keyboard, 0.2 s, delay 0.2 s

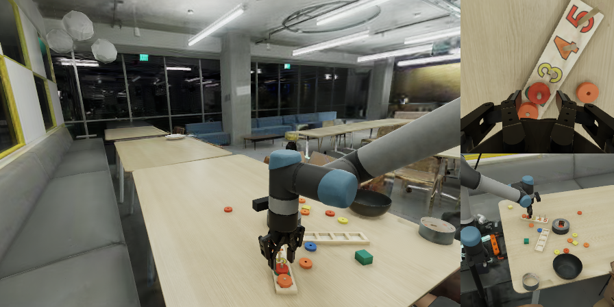R 127 430 526, 0 100 0, 90 0 44, 51. Camera 477, -1 24 97, 100 3 0

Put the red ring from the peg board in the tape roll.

-
